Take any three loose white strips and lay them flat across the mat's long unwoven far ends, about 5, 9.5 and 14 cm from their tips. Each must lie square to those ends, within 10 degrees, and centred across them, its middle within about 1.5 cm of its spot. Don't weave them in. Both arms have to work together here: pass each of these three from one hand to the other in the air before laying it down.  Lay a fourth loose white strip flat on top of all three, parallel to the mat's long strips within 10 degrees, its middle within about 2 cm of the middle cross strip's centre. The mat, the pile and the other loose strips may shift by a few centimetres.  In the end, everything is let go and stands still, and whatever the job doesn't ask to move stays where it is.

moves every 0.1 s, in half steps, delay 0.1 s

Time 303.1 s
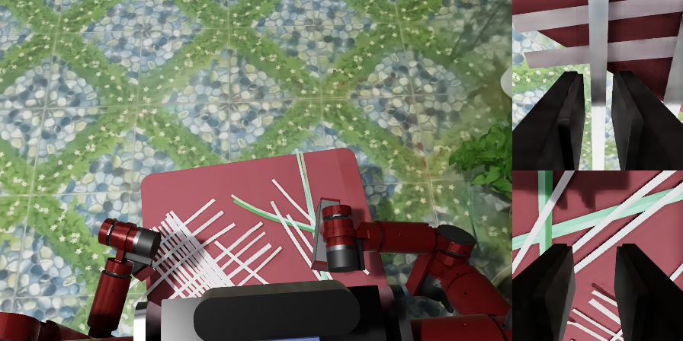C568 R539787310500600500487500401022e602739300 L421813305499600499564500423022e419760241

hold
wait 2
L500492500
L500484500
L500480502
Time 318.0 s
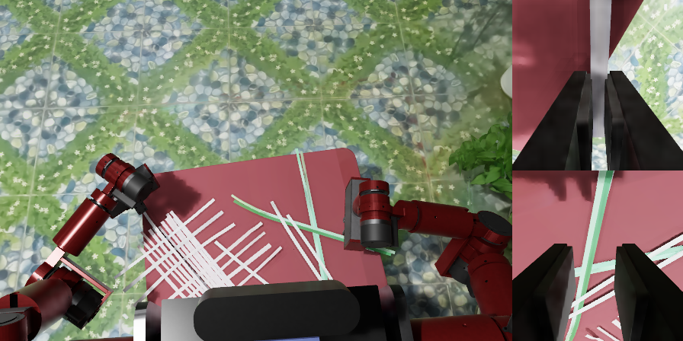C568 R557783321500600500492500400022e619733305 L418810343500600500421500439006e393745280

L500510500
L500512500
L500512500
L500508500
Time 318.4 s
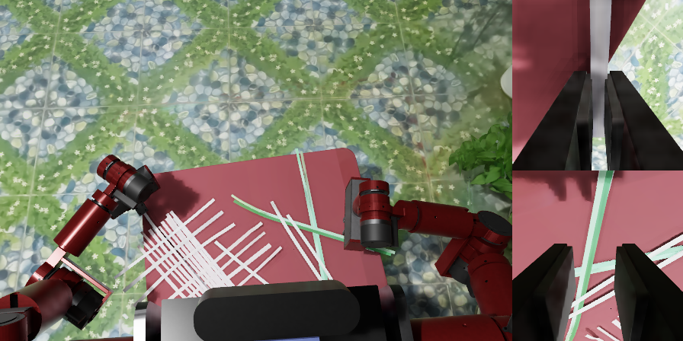C568 R557783321500600500492500400022e619733305 L418812343500600500421500439006e393746280

L500504500
L502504500
L502506498
L500504498
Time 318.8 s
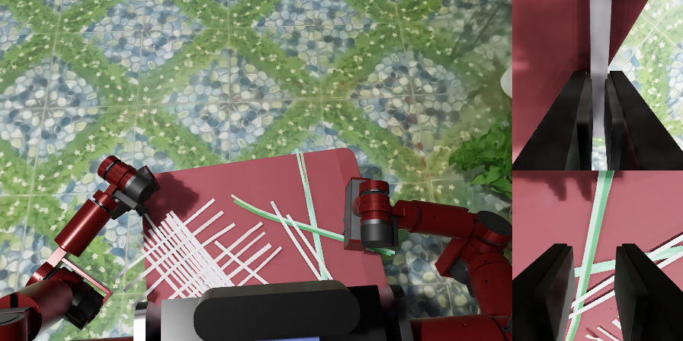C568 R557783321500600500492500400022e619733305 L418813343500600500421500439006e393746280

L500502500500500502517
L500502500500500502517
L502500500500500500507
hold
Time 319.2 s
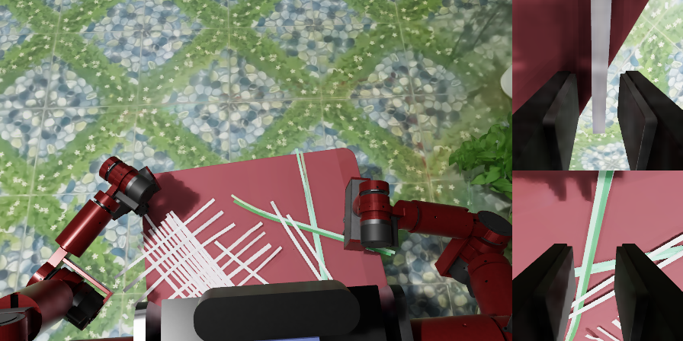C568 R557783321500600500492500400022e619733305 L418813343499600500421499439022e393746280

hold
hold
L500492500
L500484500
L500480502
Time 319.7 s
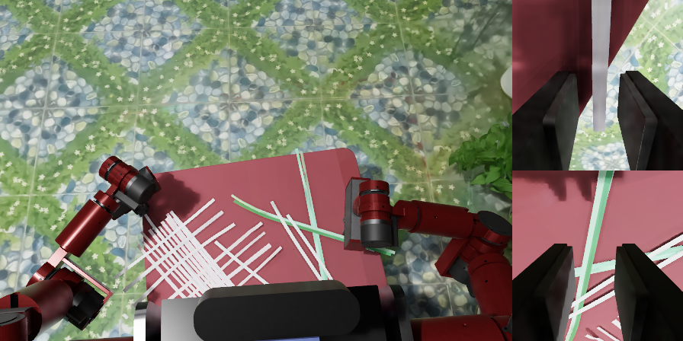C568 R557783321500600500492500400022e619733305 L418812342499600500421500439022e393746280

L500480502
L500488500
hold
hold
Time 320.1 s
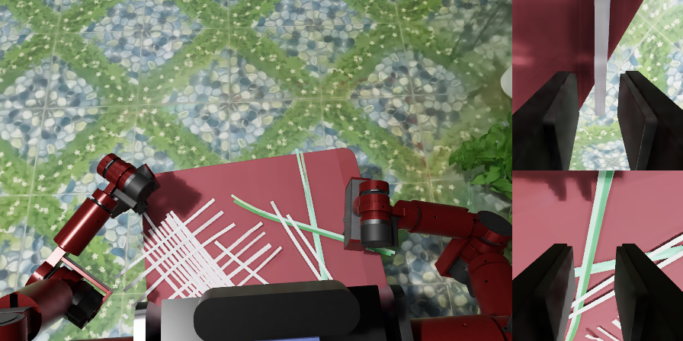C568 R557783321500600500492500400022e619733305 L418809343499600500421500439022e393745281

hold
L508484499e500500502
L529446490500498498500e503494508
L548406480e507490515
L548390470e509488519
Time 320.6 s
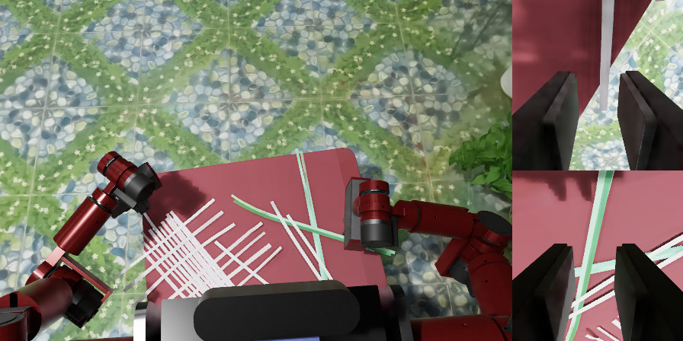C568 R557783321500600500492500400022e619733305 L423798339500600499422499438022e394744282

L539398467e509488519
L522436480e507490513
L508474495e504496506
L502494500
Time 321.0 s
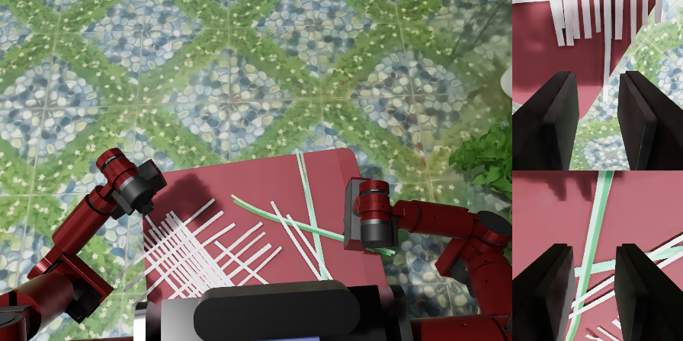C568 R557783321500600500492500400022e619733305 L428784335500600500421500438022e395743285

hold
hold
hold
hold
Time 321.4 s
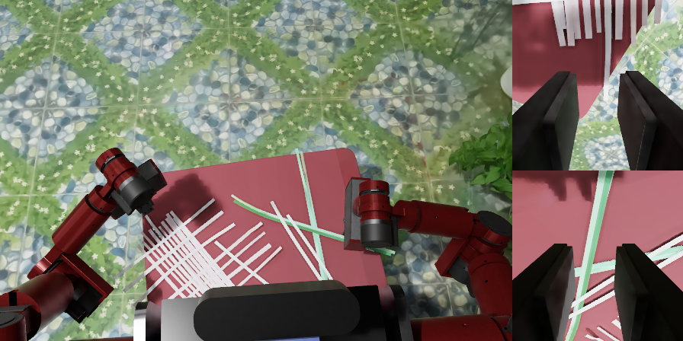C568 R557783321500600500492500400022e619733305 L428784335500600500421500438022e395743285

hold
hold
hold
hold
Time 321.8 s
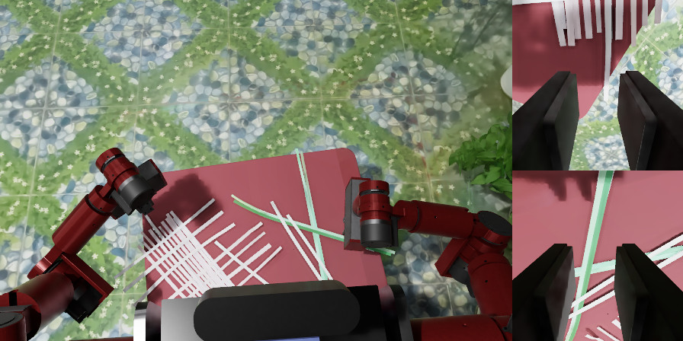C568 R557783321500600500492500400022e619733305 L428784335500600500421500439022e395743285

hold
hold
hold
hold
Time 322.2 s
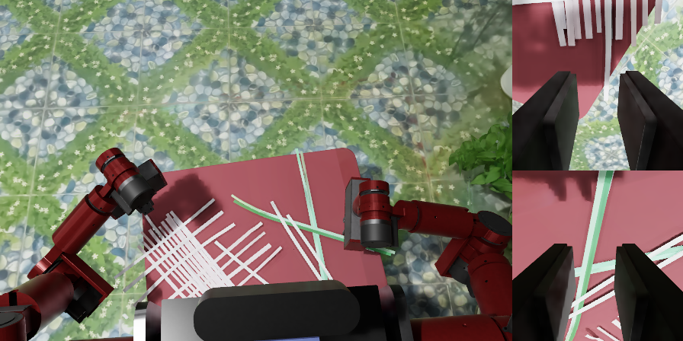C568 R557783321500600500492500400022e619733305 L428784335500600500421500439022e395743285

done
